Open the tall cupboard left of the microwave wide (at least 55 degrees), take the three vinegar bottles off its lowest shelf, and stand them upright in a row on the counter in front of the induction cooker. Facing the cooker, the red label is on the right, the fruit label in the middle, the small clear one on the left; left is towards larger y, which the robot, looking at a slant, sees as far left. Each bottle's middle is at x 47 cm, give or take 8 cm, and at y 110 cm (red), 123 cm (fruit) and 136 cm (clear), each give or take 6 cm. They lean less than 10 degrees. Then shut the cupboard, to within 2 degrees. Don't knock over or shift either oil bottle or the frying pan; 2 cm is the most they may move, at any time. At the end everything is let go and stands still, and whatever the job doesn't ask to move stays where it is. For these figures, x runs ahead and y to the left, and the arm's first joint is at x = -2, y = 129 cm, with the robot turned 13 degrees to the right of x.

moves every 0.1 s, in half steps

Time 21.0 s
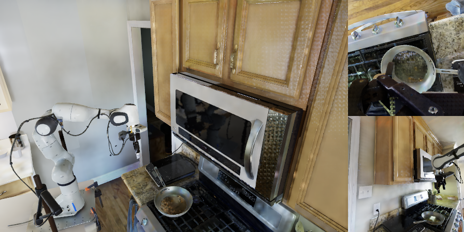C524 R440710556509597477475525593088e315640551

R510484512503500495460
R519468521507498489460
R538438540512498477460
R550412558518496469462
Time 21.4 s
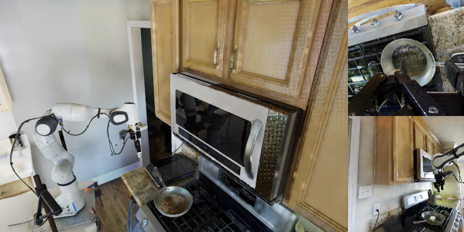C524 R443706559515597479475524594051e314640551

R558392570522496464476
R558380576525496461488
R556376579525496461500
R556376579527496458500
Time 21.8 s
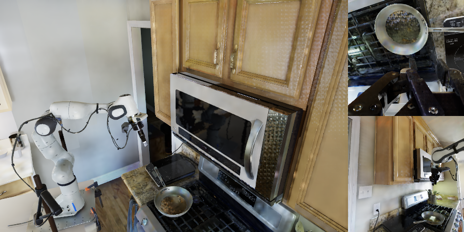C524 R454690569534593490476519595034e313640551

R556378579527496458500
R556380579527496458500
R556380579527498460500
R556380579527498460500
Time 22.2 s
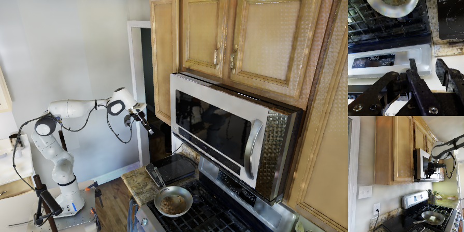C524 R464673579554584502476513596034e313640550

R558378578527498460500
R561380579528496462500
R565384578528496462500
R568388577526496464500
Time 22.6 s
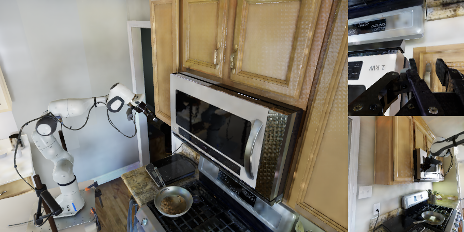C524 R472656590570570513475507597034e314640551

R564404568524498469500
R557418562521498474500
R541444544516500484500
R526466528510500493500
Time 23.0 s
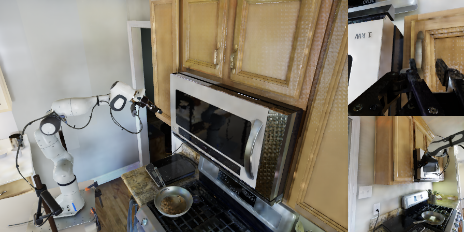C524 R478646597578560519474503596034e318640552

R514480517508500498500
R508484512508500498500
R506486511506500498500
R506488511506500498500
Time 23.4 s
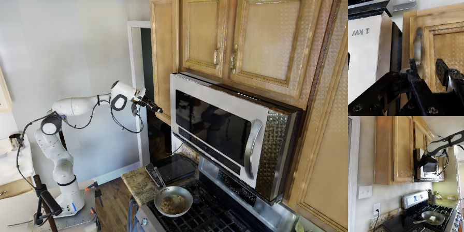C524 R479644598578559520474502596034e319640552

R505490509
R504494507
R506498505
R503500501
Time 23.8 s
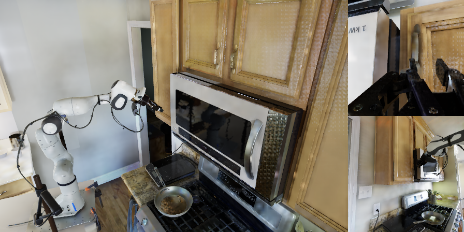C524 R480643599578558521474500597034e320640553

hold
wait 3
R519518500
R540536502
R561552506
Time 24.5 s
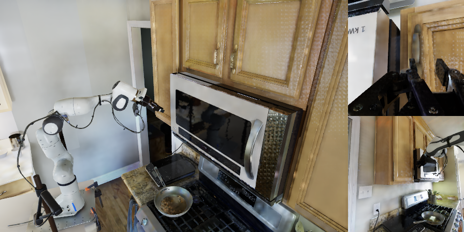C524 R482645599578558521474500597034e322640553

R568560508
R557548509
R549536510
R540524506
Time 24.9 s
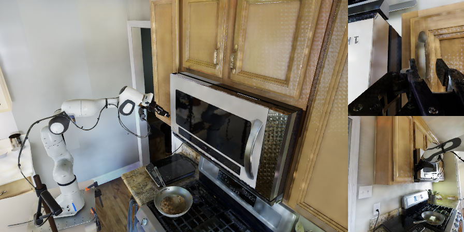C524 R490653600578559521475499597034e329640555

R533518504
R528514504
R522512503
R520510502
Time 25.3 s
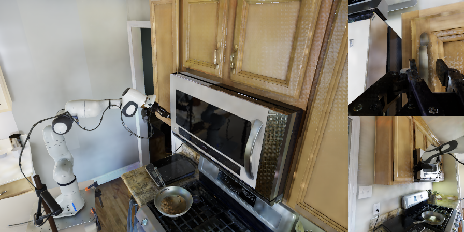C524 R495657601578559521475499597034e333641556

R518510503
R517510501
R520510502
R517508501
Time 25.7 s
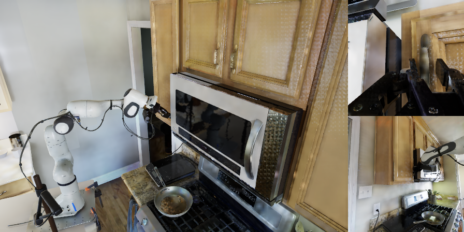C524 R497658602578559521475499597034e335641557

R513504500
R508502499
R506498498
R503498497
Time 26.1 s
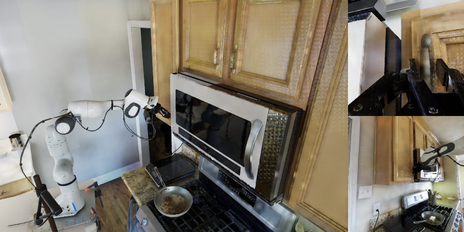C524 R498659602578558521475499597034e336642557

R501498497
hold
R500502500498498501467
R500502500500500500467
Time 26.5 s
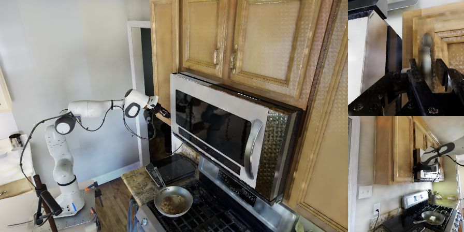C524 R498658602578558521474500597025e336642557

R500502500500500500468
R500502500500500500484
R501500496500500500488
R501502496500500500487
R501502496500500500487
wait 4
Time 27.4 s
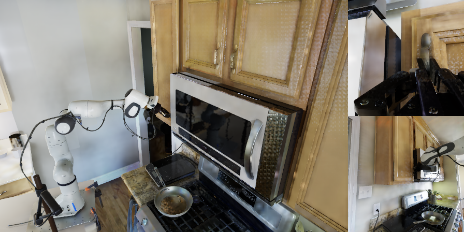C524 R498659602578558522473500596013e336642557

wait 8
R489500491
R476500484
R455502477
R433502467500498500490
R407502458
R384502453498496501490
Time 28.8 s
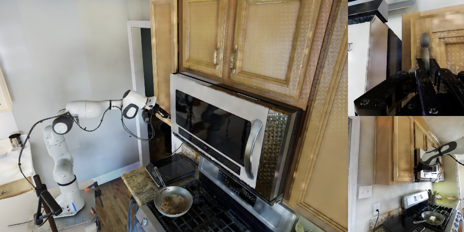C524 R494659600579557523472499596014e331641556

R370502455
R363502457499496503490
R361502466
R361500473
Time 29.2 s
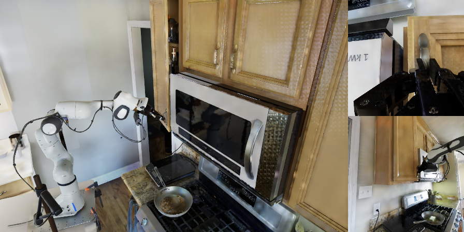C524 R481659596578558524471499596014e318640551

R362500481
R362500487
R360500494498502501490
R360500500498506501490
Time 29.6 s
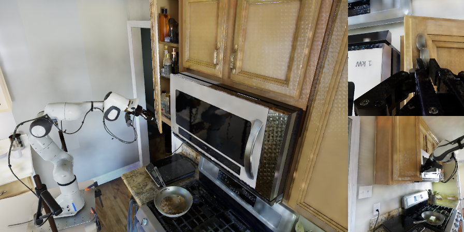C524 R466658594578558525470499595014e305641547

R360500509498510501490
R360500515498512501490
R362500523498514501490
R364502528498514501490
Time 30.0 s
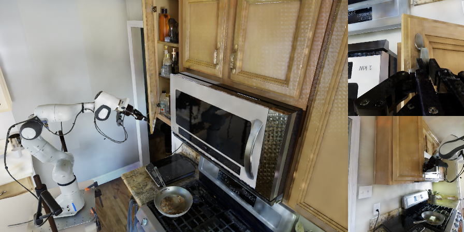C524 R452658595578558522474499596014e291645547

R369500535498518501490
R371502543497520499490
R375502550497524499490
R381502555499526496490
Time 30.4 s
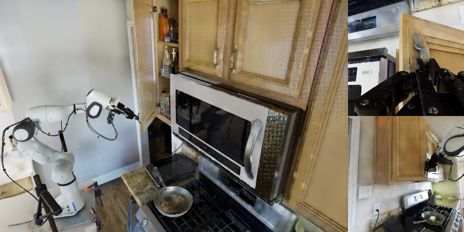C524 R437658598579560515482499598013e278650549

R385502560499528496490
R390502564499530496490
R396502569498532494490
R403502573498532494490
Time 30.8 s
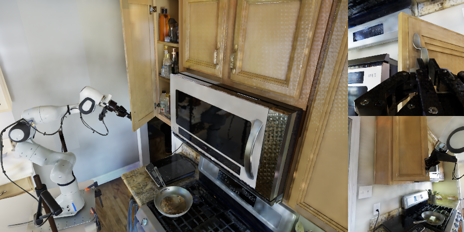C524 R422658606580560505494499600013e268657554

R412502574496532495490
R419502576497532497490
R428502577497534497490
R436502575497534497490
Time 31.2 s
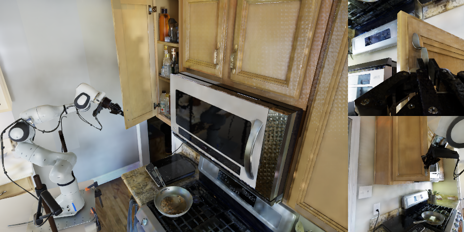C524 R410658616580560495507499600012e262663560

R459502555496526495490
R468502550496524495490
R476502543498524494490
R479502540498524494490
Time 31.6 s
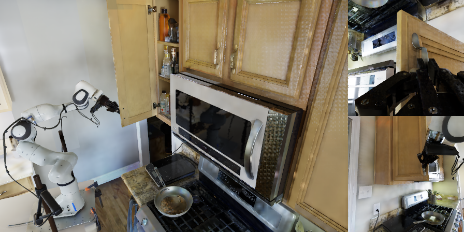C524 R403658624579560488516500599012e261664566

R485502532498520494490
R490502528498518494490
R493502523499516496490
R496502520499516496490
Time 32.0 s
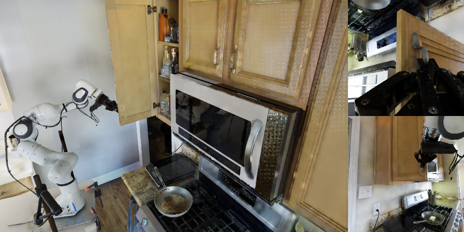C524 R400658629579559484521500598012e262665569

R498502520499514496490
R497502518499514496490
R497502518499512496490
R497502518499512498490
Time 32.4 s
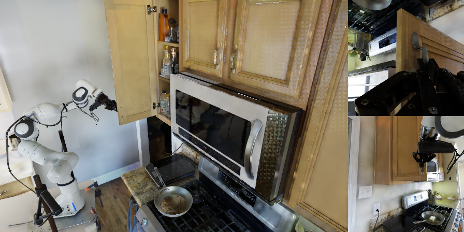C524 R399658631579559481523500597011e262666571

R500502515499512498490
R503502510499512498490
R506502505499510498490
R507502502499508498490
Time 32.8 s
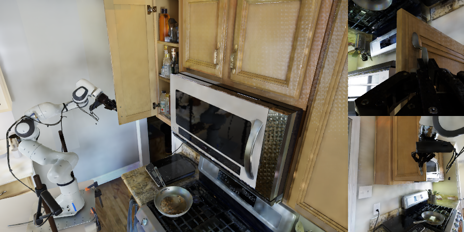C524 R398658633578559480524500597011e262666572

R507502502499508498490
R507502502499508498490
R506502500499508498490
R508502498499506498490
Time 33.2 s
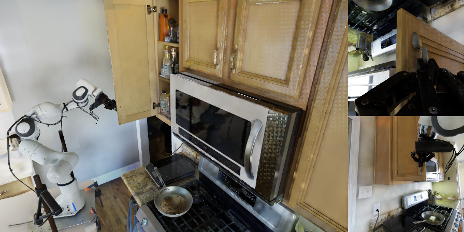C524 R397658633578559479525500597011e262666573

R509502495499506498490
R511502494
R511502494
R511502494499506498525
R511502494499506498525
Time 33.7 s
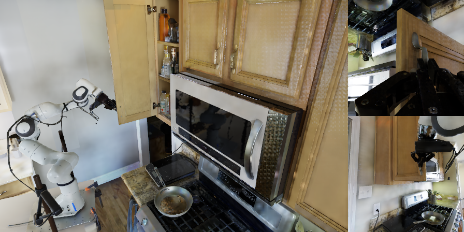C524 R398658634578559479526500597017e263666573

R511502494499506498525
R509502495499504498514
R503500495
R498498494
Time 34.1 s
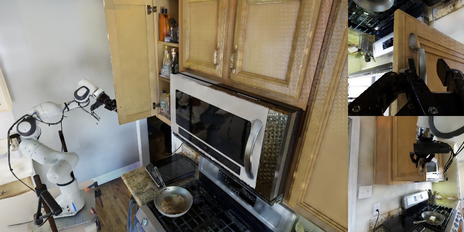C524 R399659633577559478527500596036e264665574

R495496497
R493498498
R493500498
R494500500
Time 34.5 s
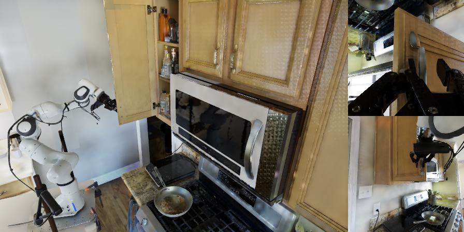C524 R399658633578559477528500596036e264665574

R494502500
R494502500
R471498503501500502500
R449492504501502504500
R429476495502496514500
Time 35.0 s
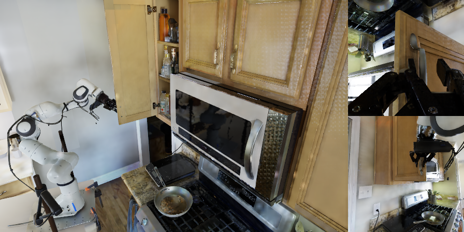C524 R396658634577559478527501596036e263665572

R418460486505492523500
R430438465508482533500
R445424452509472541500
R482414436509464541500
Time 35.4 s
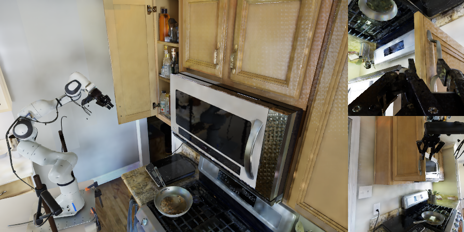C524 R385648627572567483523501597036e264663566

R515408428506458540500
R546412427506456532500
R562418430504456526500
R565432446504458520500
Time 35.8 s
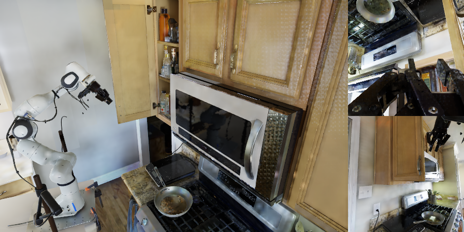C524 R392634612565575495506501600036e271655557

R561442460502462514500
R560450477501462510510
R561452487502462506510
R571454499503462501509
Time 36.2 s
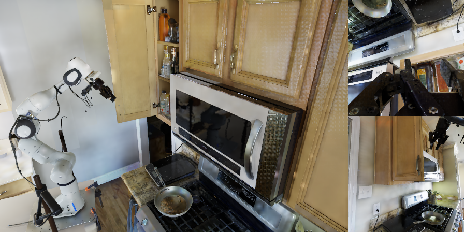C524 R401626604563577504492501600046e279650553

R579456504504462501500
R586460513506460498500
R590462518506460498500
R591464523507460496500
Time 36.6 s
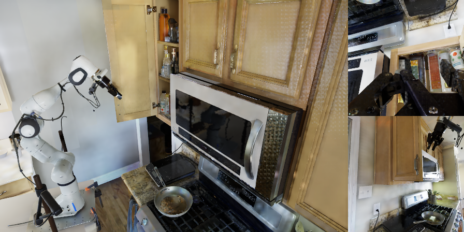C524 R414621603563576514478501598046e288646551

R593466527507460496500
R592468534507462496500
R591470536507462496500
R592472540506462494500
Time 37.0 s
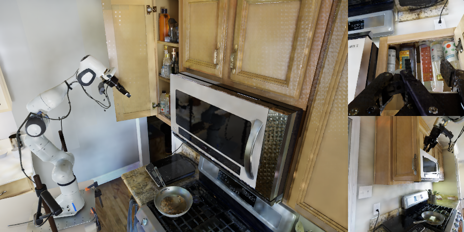C524 R428619605562574524464500593046e298642550

R593472542506462492500
R593474542508464491500
R593474542510464491500
R594474544511466488500
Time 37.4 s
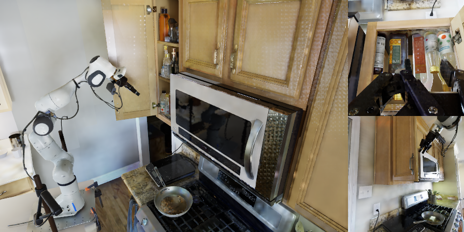C524 R441618610561571535451499587046e309640551

R594474544512466486500
R594478546514468483500
R592480546515470481500
R592482546516472478500
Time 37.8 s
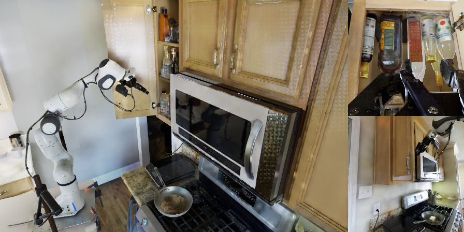C524 R455617615560565547440498580046e318640553

R590484545517474476500
R588486546521476472500
R586488546524478469500
R584496547527482466500
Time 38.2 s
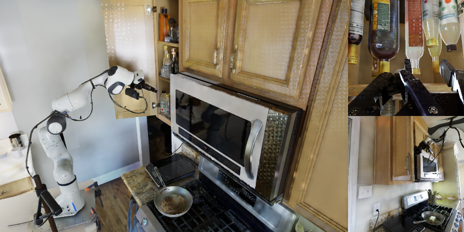C524 R468617623562552559432498573046e326640555

R576502541528486468500
R555504529521490474500
R543504522520494477500
R533498517520494477500
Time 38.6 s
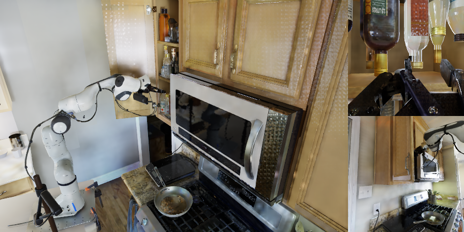C524 R477619629564537567428499570046e330641556

R530496514521496479500
R526500509517496482500
R522498503512498486500
R521498500510500486500
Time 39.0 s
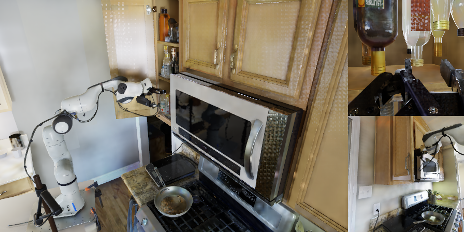C524 R481620632565527570427499568046e331641557

R519494500510500486500
R519496500512500486500
R519498500512500486500
R519498500510500486500
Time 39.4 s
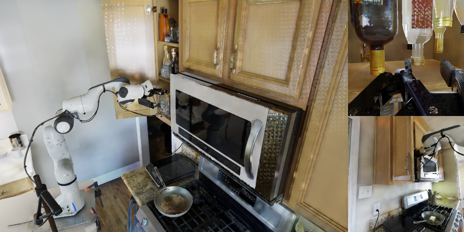C524 R483621634566521572427499568046e333641558

R515496495507500489500
R512494492504500492500
R509490489504502492500
R507488487504502492500
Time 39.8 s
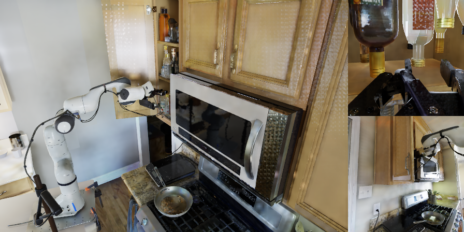C524 R484621634566519572427499568046e333641559

R505488488505502494500
R505490490503500495500
R505492490
R502492493
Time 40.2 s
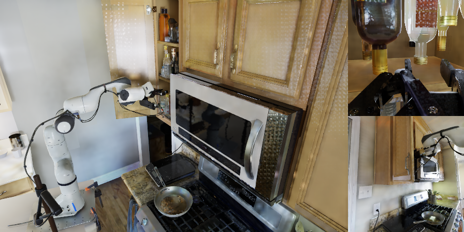C524 R484621633567517572427500568046e333641558

R501494497
R498494501
R499494503
R499496503
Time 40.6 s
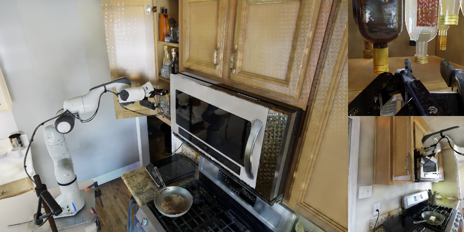C524 R484620633567517572427500568046e333641558

hold
hold
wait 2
R517504520502496499500
R531506538503492497500
